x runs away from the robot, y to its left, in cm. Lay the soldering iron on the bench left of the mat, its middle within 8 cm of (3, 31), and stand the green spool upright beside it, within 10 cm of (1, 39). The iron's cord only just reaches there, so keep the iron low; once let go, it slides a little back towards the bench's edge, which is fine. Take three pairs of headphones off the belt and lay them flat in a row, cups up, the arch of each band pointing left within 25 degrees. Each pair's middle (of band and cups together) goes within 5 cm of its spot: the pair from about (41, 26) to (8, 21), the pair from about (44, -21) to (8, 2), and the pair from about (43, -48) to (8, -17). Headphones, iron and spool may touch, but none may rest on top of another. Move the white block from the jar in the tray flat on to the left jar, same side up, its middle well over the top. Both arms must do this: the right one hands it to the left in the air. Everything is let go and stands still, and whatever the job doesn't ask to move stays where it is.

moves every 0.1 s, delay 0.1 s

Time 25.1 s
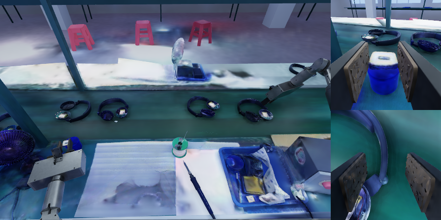C542 R644644426485593533592500540040e637591313 L399629348466515593594500535028e360608215 E500543

L490518524
L491518525
L494517518
L497515510
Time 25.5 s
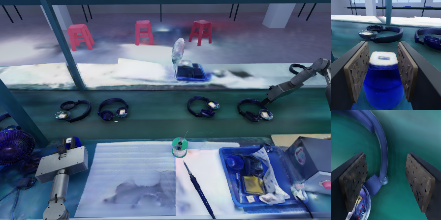C542 R644644426485593533592500540040e637591313 L395637357466515593594500535028e360610221 E500543

L499508504500501500517
L500501502500501500517
L499500500500500500506
hold
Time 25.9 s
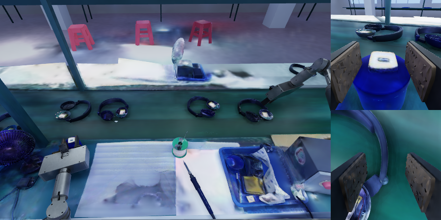C542 R644644426485593533592500540040e637591313 L395639360467514593594500534045e359611224 E500543

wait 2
L503486498
L506471496
L520462501
L532459506
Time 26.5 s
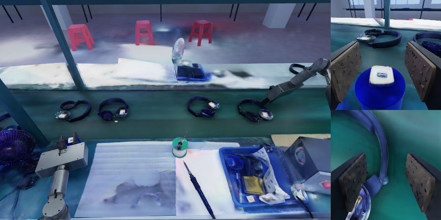C542 R644644426485593533592500540040e637591313 L396633359467513593594500533045e359611223 E500543

L538458507
L538456508
L538457508500500499534
L538457509500500499534
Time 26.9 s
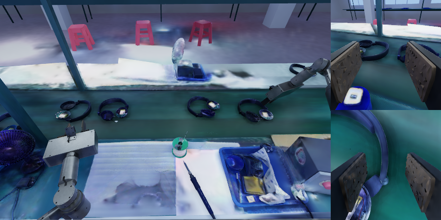C542 R644644426485593533592500540040e637591313 L412615362466514593594502534053e373618228 E500543

L533463507501500498516
L528469506
L514483503
L504494501
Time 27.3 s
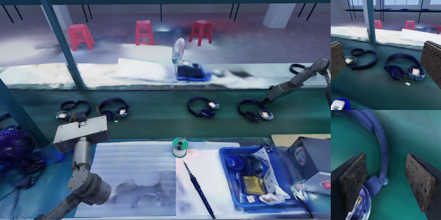C542 R644644426485593533592500540040e637591313 L424601365467514593594500534079e387624236 E500543

hold
hold
hold
L501501501e502501502
L505505504498500498500e503502507
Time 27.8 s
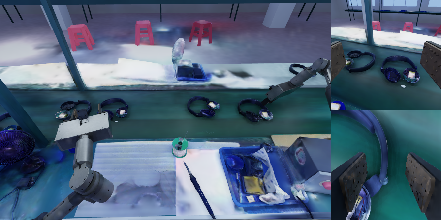C542 R644644426485593533592500540040e637591313 L426599365467514593594499533079e389624238 E500543

L510511508496501496500e505503513
L516515512496502494500e506503519
L521519514495502493500e508504524
L527522516493502492500e511504530
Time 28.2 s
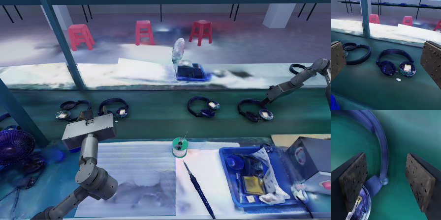C542 R644644426485593533592500540040e637591313 L430606368469522593595496532079e391625243 E500543

L532523518491502490500e514503536
L537524519490503489500e516502539
L542524518489503490500e518499542
L547524516488503490500e520497544
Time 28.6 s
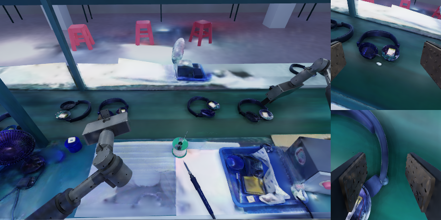C542 R644644426485593533592500540040e637591313 L443617375476539589594487531079e396626257 E500543

L551522513487504490500e522494546
L554520509485505491500e523491546
L556516505484505492500e526487546
L556512501484504494500e528484546
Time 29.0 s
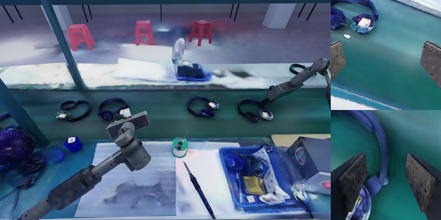C542 R644644426485593533592500540040e637591313 L464628379487560579594481529079e405623276 E500543

L555508496484505495500e528480544
L554503491484505496500e528478541
L550499486484505498500e529475538
L547496482485506499500e528474534
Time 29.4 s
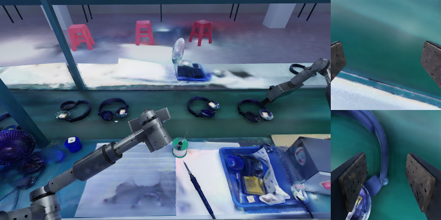C542 R644644426485593533592500540040e637591313 L486632376496578562594482529079e417615293 E500543

L543493478485505500500e527472531
L538490476486505502500e528471528
L533487475487505502500e526472523
L528486474488505502500e524473519
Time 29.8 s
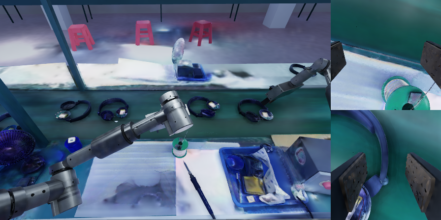C542 R644644426485593533592500540040e637591313 L502630367499590543596489525079e428604305 E500543

L524485475489505503500e522474516
L519486477491504504500e519476513
L515487480493503503500e516479510
L511489484494503502500e512484508
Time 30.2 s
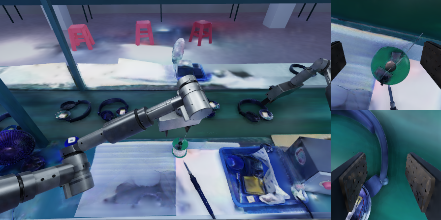C542 R644644426485593533592500540040e637591313 L511625357496596529598497521079e437594312 E500543

L507491489496502502500e509488505
L504494493e506493503
L502498497e502497501
hold
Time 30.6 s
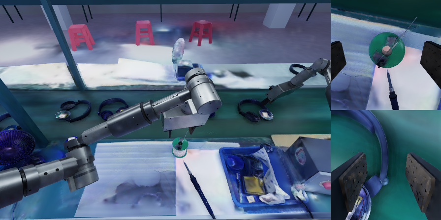C542 R644644426485593533592500540040e637591313 L514622353495597524598500519079e440590314 E500543

hold
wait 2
L501511500
L502522500499499500500
L503530500499498500500
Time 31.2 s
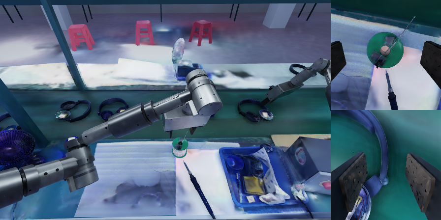C542 R644644426485593533592500540040e637591313 L514624353495597524598500519079e440590314 E500543

L503535499500497500500e491504501
L502527499e491500506
L499522501
L499525501
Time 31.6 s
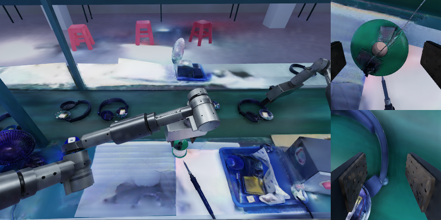C542 R644644426485593533592500540040e637591313 L516635351495597524598500521079e437592313 E500543

L499517500499500501480
L499505500500500500480e498498503
L501499500500500500492e497497504
L500500500500500500492
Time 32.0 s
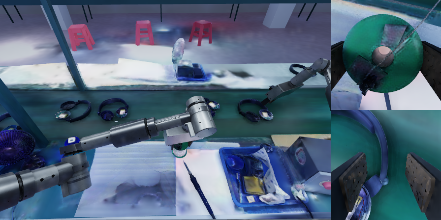C542 R644644426485593533592500540040e637591313 L515642352493597523598501522068e436594312 E500543

L500500500500500500492
L500485500
L500470500
L501463501
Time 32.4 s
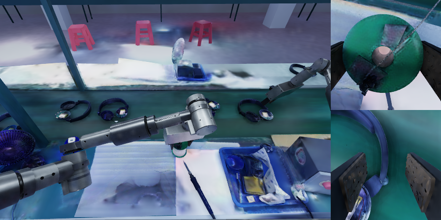C542 R644644426485593533592500540040e637591313 L515641351493597522598502522068e436593313 E500543

L501463501e502479516
L501478500e499485513
L500493501
hold
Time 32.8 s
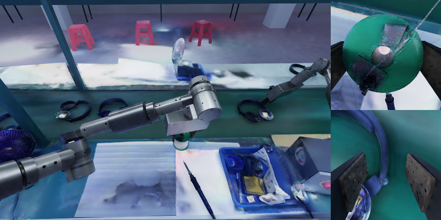C542 R644644426485593533592500540040e637591313 L516628351494597523598501522068e438586318 E500543

hold
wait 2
L498500500e498503499
L493501500500500498490e493510496
L484502500499500496490e485521492
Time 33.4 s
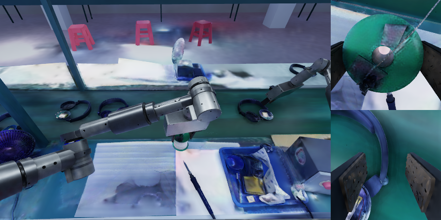C542 R644644426485593533592500540040e637591313 L515628351494597523598501522068e437587318 E500543

L473504500498500495490e479530486
L462505502498498494490e474536479
L448507504498494494490e470541472
L433507505499491494490e466543464
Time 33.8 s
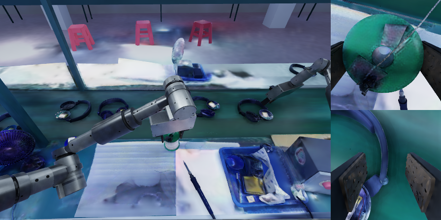C542 R644644426485593533592500540040e637591313 L502628352502598521597493523068e427600310 E500543

L418510504499487495490e463544456
L402512500500483496490e463541448
L388514491499481498490e463537441
L379515480498478501490e465531438
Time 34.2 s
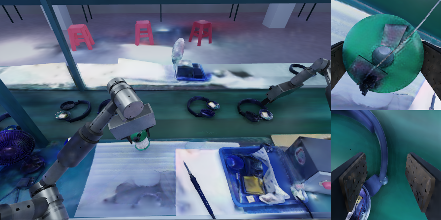C542 R644644426485593533592500540040e637591313 L473630354505597522592487538068e415615295 E500543

L377514469498476503490e468524437
L379511457498476505490e471517436
L387508448497477506490e476511439
L402503444497479507490e481506446
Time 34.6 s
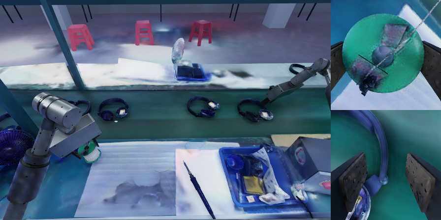C542 R644644426485593533592500540040e637591313 L416636339492598519572492569068e400626267 E500543

L422499447497483506490e485502455
L444498457497488505490e489500467
L468498474498492503490e494499481
L488500490499497501490e498500492
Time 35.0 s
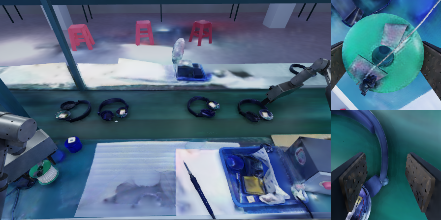C542 R644644426485593533592500540040e637591313 L386635320480597512555501584068e394627250 E500543

L498500498
hold
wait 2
L500507500
L500513500
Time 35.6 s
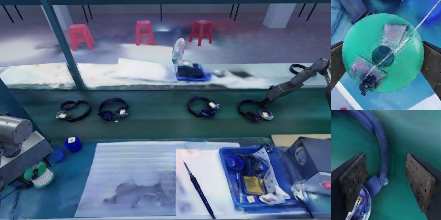C542 R644644426485593533592500540040e637591313 L385635319480597512554501584068e394627248 E500543

L500515500
L500516499
L500509499500500500514e492498489
L500503499500500500512e492499496
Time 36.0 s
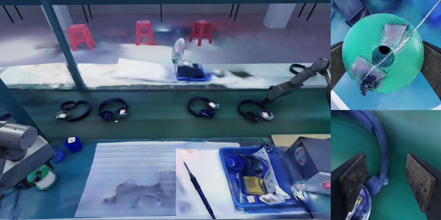C542 R644644426485593533592500540040e637591313 L384641319479597512554501584068e394626243 E500543

L500500500500500500505
hold
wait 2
L500489500
L500478500
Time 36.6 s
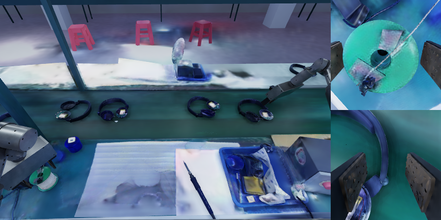C542 R644644426485593533592500540040e637591313 L385641319480597512554501584078e393626242 E500543

L500466502
L500459502
L501463503
L501470503
